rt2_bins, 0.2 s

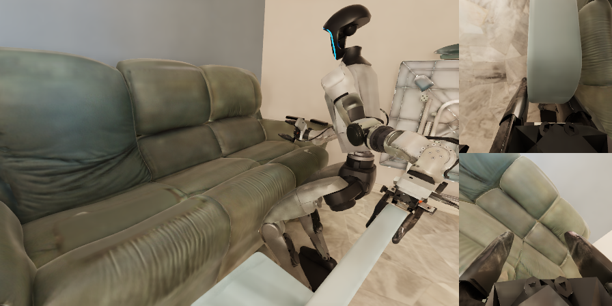R 285 -99 689, 98 14 14, 1 -74 67, 77. L -220 408 624, 23 56 -80, 97 -11 21, 33. Camera -234 891 902, 63 -71 -31, -74 -67 1

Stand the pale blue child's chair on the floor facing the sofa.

0 128 128 128 128 128 128 0 126 112 121 123 129 127 167
